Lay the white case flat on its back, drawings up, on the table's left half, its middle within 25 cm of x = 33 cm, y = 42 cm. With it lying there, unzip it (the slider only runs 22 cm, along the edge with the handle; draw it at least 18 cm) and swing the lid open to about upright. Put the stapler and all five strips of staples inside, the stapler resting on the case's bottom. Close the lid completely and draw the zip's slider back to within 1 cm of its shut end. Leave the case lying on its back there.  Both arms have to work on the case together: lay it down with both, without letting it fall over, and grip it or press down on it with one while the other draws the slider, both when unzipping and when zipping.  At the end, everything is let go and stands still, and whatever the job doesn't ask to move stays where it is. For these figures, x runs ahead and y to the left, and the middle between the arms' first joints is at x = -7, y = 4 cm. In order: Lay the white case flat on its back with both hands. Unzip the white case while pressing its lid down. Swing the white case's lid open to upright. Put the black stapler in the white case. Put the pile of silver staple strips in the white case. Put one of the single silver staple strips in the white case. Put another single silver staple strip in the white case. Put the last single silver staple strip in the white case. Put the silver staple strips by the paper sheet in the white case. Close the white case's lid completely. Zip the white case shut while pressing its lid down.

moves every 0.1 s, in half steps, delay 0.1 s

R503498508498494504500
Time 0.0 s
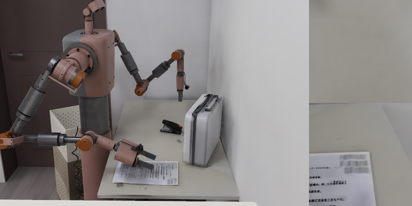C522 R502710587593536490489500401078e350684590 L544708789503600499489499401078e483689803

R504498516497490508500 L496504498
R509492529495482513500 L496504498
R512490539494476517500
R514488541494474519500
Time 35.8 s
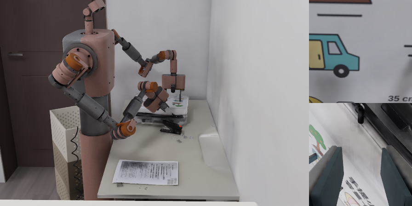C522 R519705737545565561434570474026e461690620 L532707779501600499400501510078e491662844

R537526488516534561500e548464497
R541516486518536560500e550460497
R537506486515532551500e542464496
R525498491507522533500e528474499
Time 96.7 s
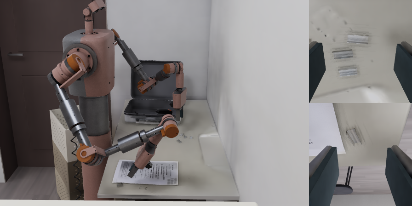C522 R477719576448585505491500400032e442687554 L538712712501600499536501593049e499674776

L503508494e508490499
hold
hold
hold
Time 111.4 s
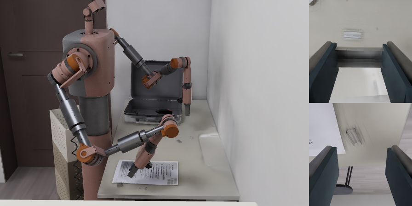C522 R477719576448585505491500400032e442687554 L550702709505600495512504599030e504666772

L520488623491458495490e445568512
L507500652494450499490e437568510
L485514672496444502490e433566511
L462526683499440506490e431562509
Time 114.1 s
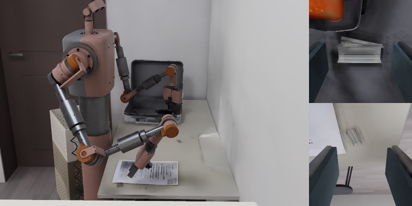C522 R477719576448585505491500400032e442687554 L531730782500600500432500573040e463700788

hold
hold
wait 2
L500488500
L500476500
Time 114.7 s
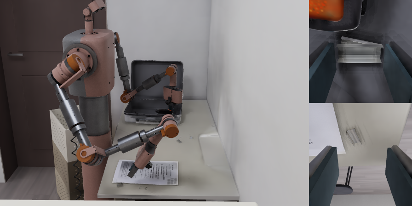C522 R477719576448585505491500400032e442687554 L531730783500600500432500573034e463700788

L500448500
L500424500e546480517
L504410500e558474518
L504404502
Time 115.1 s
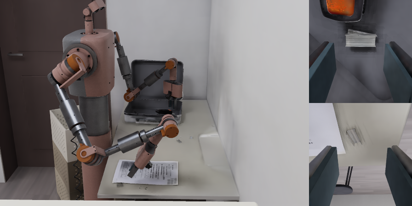C522 R477719576448585505491500400032e442687554 L531718782500600500431500572034e470697789

L504420500
L504440500
L502470500e523486508
L500492500e507496511
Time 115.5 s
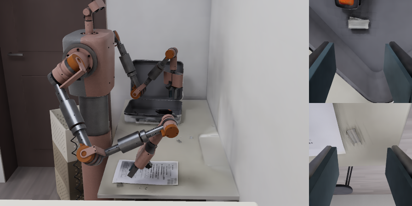C522 R477719576448585505491500400032e442687554 L531704783500600501431500573034e479692788

L500498500
L500500500
hold
L503500494e502498500
L516500478e510494495
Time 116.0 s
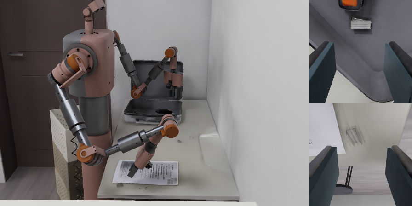C522 R477719576448585505491500400032e442687554 L531703782500600500431500573034e480691789

L530498457498500498500e517488492
L541496433496500496500e525482489
L550496415496502496500e533476485
L552496396496500496500e538470480
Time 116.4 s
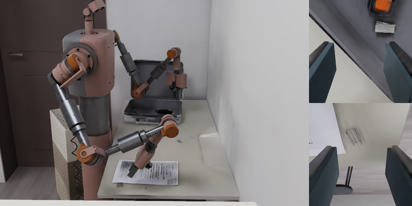C522 R477719576448585505491500400032e442687554 L538702772502600498430503572034e484688788

L550496380496498498500e542464478
L545498371494498499500e546460477
L537500366496494500500e546456475
L526504365498490502500e548450473
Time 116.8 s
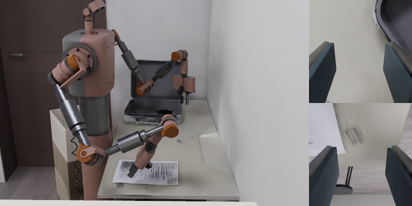C522 R477719576448585505491500400032e442687554 L549702746503600494427507568034e493681783

L517510370498488502500e546448473
L508514379500484504500e544446473
L503518391503480506500e541442472
L500522405505478506500e537442472
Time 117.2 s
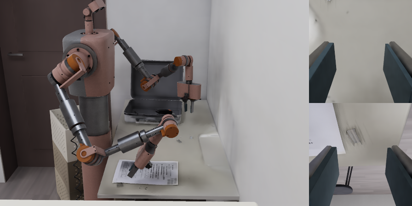C522 R477719576448585505491500400032e442687554 L552704722502600493420506560034e501671778

L500524424504476504500e534444474
L502526439506474501500e528446477
L505526453506472501500e524448475
L507522465506472501500e520452478
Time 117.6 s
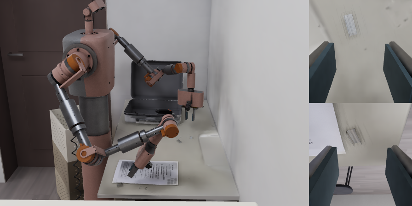C522 R477719576448585505491500400032e442687554 L552710703500600496408501540034e509659772

L510518477506476499500e516458480
L511514485506480499500e513466485
L509510491504484500500e509474489
L508506495502492498500e505486493
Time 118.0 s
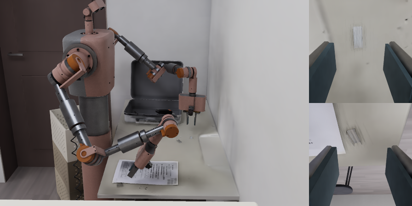C522 R477719576448585505491500400032e442687554 L553714699500600499403500524034e512651769

L504502498e502496498
hold
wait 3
L503546506e492518503
L506630518e479548506
